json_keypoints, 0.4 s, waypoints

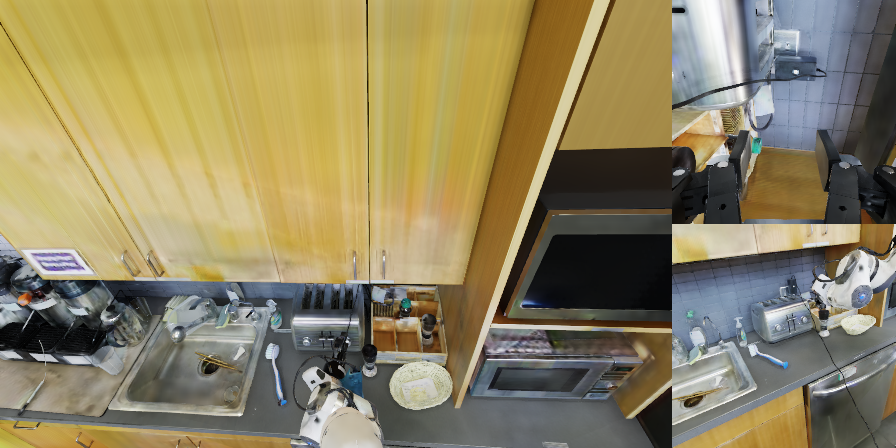R 635 116 268, 97 -22 -12, 12 1 99, 49. Camera -2 37 1286, 79 9 -61, 6 -100 -7
{"arm": {"points": [519.0, 142.4, 282.1, 631.1, 115.9, 233.7, 639.5, 116.6, 302.5]}}

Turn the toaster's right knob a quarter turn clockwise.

{"arm": {"points": [525.3, 118.6, 144.9, 637.2, 95.7, 93.9, 648.1, 103.6, 162.7]}}
